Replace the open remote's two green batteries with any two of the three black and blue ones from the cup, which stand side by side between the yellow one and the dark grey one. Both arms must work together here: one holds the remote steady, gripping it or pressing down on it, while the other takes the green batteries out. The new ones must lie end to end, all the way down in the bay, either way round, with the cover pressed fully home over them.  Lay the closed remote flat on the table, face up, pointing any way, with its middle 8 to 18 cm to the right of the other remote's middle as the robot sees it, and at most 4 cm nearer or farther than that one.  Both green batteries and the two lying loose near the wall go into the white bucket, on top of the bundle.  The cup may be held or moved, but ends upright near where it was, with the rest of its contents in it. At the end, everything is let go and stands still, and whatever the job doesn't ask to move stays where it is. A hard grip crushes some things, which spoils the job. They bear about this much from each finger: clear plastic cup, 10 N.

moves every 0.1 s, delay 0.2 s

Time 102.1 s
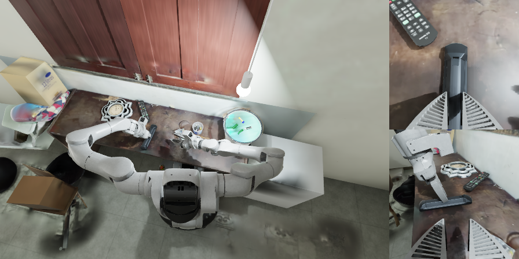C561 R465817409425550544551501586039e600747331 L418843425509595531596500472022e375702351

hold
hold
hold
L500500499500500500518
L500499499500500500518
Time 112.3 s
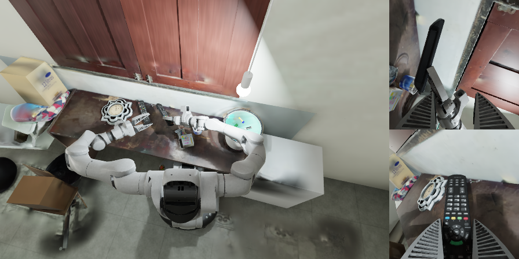C561 R453816449431556545572555542052e574748355 L430788429584508554489406532068e371716342

R493520524516490482500
R493522526517490482500e465501509
R487529524515491484500e457507504
R483539520513492485500
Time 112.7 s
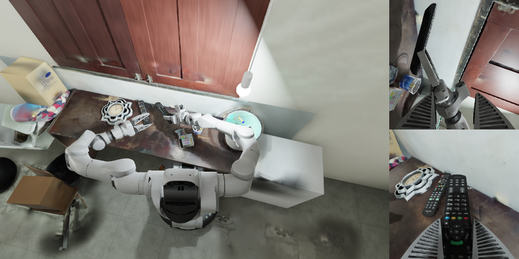C561 R452825460441562551576522561052e562747361 L430788429584508553489406532068e371716342

R483538512509494489500
R482527509506496494500
R488515503503498497500
R493506498
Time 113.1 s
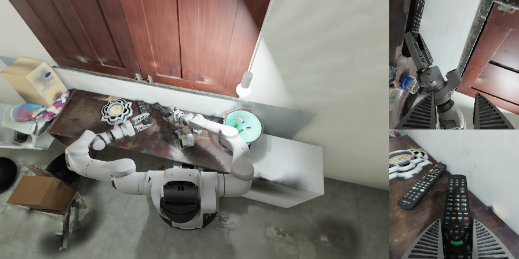C561 R447838468447564555573501569052e547749361 L430788429584508553489406532068e371716342

R498502498
R500503498
R500503498
R500503498
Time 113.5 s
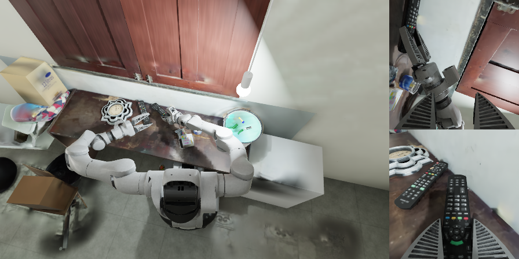C561 R446839468447564555572501569052e542750360 L430788429584508553489406532068e371716342

hold
hold
hold
hold
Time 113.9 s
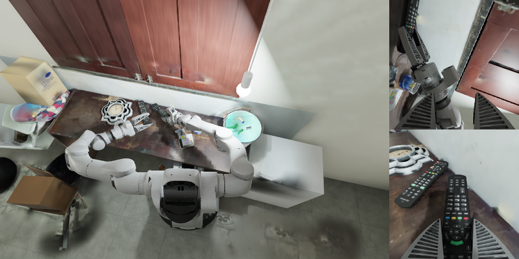C561 R446840467447564555572500569052e541750360 L430788429584508553489406532068e371716342

hold
R499505501500500501500
R498510502
R499512500
R498509499
R499505499
R499502499
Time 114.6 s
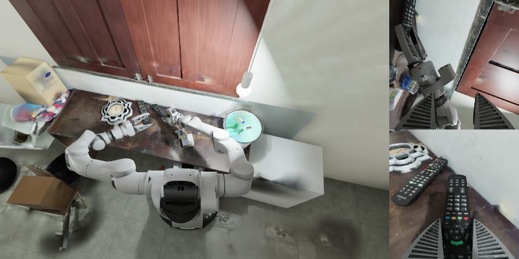C561 R446843468447564555572501569052e538751358 L430788429584508553489406532068e371716342

hold
hold
R499500500500500501517
R499500500500500501517
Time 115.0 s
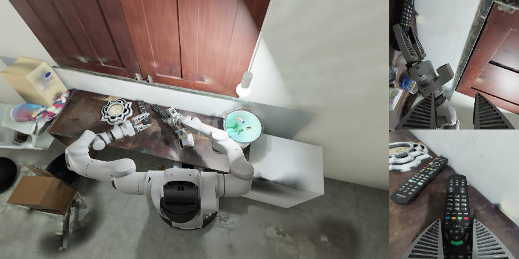C561 R446844468447564555572501569052e536752358 L430788429584508553489406532068e371716342

R500500499500500500512
hold
hold
R502501501
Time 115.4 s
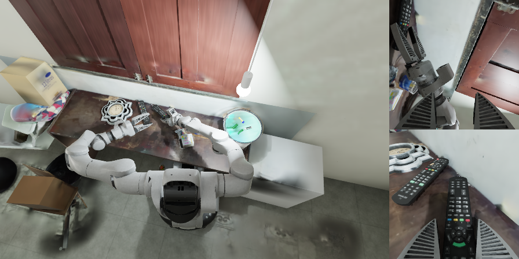C561 R445843467446563555572501569067e536752358 L430788429584508553489406532068e371716342

R502501501
R501490499
R501480497
R507467497
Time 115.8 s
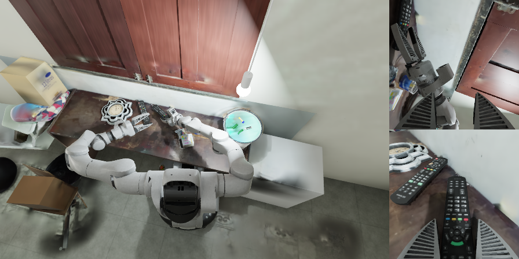C561 R445843467446564555572501570067e540751359 L430788429584508553489406532068e371716342

R512461495
R517455491
R521453488
R519460490e537491500
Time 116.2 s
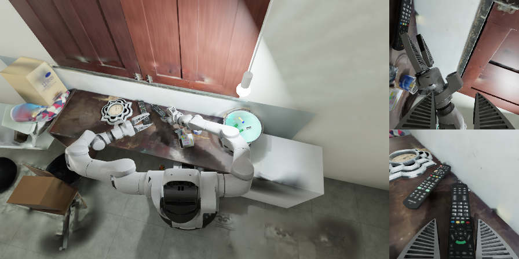C561 R447832463446564555572501570067e552748362 L430788429584508553489406532068e371716342

R516468493e526495497
R509488493
R504498497
hold
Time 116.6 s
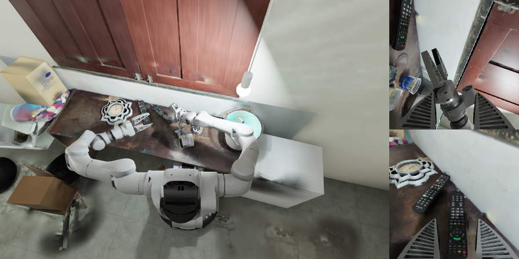C561 R454818459446563555572500570067e565744363 L430788429584508553489406532068e371716342

hold
hold
hold
hold
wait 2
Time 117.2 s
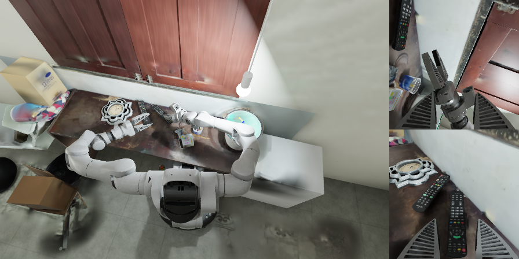C561 R454817459446563555572501569067e566744363 L430788429584508553489406532068e371716342

hold
hold
hold
hold
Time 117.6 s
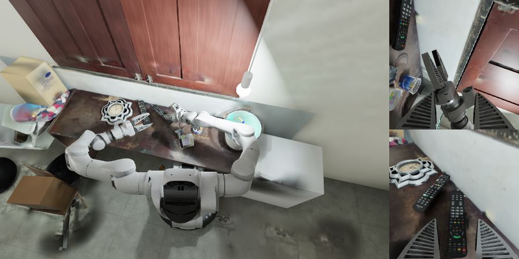C561 R454817459446563555572501569067e566744363 L430788429584508553489406532068e371716342

hold
hold
hold
hold
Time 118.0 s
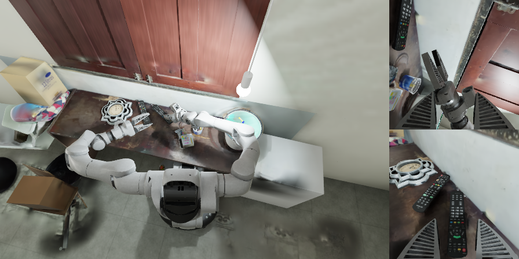C561 R454817459446563555572501569067e566744363 L430788429584508553489406532068e371716342

done
